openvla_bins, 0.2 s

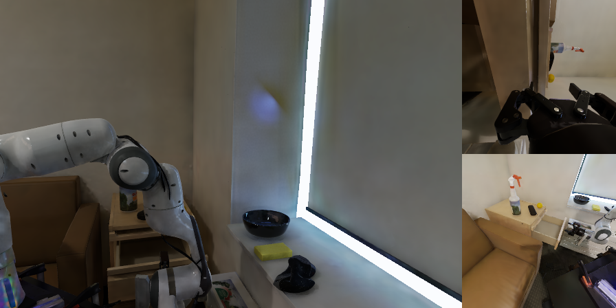R -265 418 1203, -30 -22 93, 6 -98 -21, 89. Camera 554, 3 -99 -16

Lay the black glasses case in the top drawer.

129 111 126 125 128 127 254
